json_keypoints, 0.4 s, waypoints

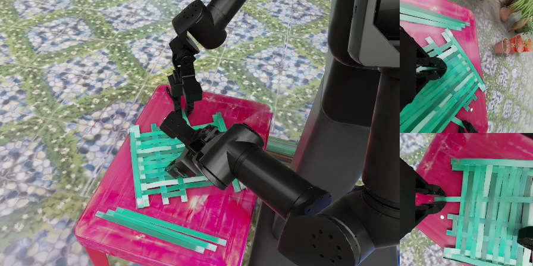R 412 -127 19, 0 1 -100, 82 58 1, 13. L 363 110 26, 58 -9 -81, -15 -99 -1, 0. Camera 127 585 767, 20 -64 -74, -95 -31 1
{"right": {"points": [412.0, -127.5, 138.6, 398.9, -136.2, 18.5, 425.9, -117.2, 18.7]}, "left": {"points": [292.9, 119.9, 122.6, 361.4, 99.8, 25.6, 364.4, 119.5, 25.8]}}

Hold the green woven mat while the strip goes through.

{"right": {"points": [404.9, -119.9, 139.1, 396.9, -124.9, 19.0, 413.3, -113.6, 19.1]}, "left": {"points": [290.7, 118.5, 121.1, 357.9, 97.7, 23.4, 361.1, 117.4, 23.4]}}
